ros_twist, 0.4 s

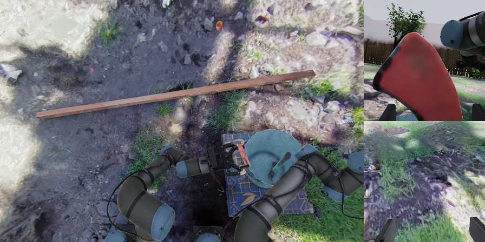R 230 -957 541, -33 -75 -57, -92 40 0, 88. L 392 -392 509, 18 -97 17, -98 -16 13, 88. Camera 149 -199 1563, 36 9 -93, 3 -100 -9

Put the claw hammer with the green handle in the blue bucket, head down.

right_twist: {linear: {x: 0.000, y: 0.000, z: 0.000}, angular: {x: 0.00, y: 0.00, z: 0.00}}
right_gripper: {position: 0.088}
left_twist: {linear: {x: -0.006, y: 0.036, z: -0.006}, angular: {x: 0.00, y: 0.00, z: 0.00}}
left_gripper: {position: 0.087}
